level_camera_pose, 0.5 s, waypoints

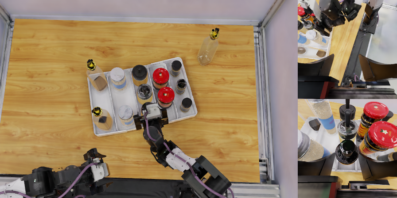R -4 1391 306, -22 34 91, 97 -1 24, 80. L -149 1241 63, 82 51 25, 29 0 -96, 90. Camera 1465, 0 97 25, 100 0 0
R499848327478534591597499524080 L463810266582551525529500404090

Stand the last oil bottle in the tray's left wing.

R504828316481537591598498522080 L463810266583551525529500404090
